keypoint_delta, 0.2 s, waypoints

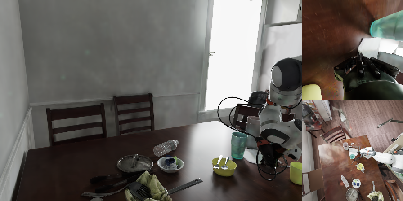R 635 557 1030, -6 82 56, -9 -57 82, 8. Camera 574, 1 21 98, 100 -3 0

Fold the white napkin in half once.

R500490500500498500501509487
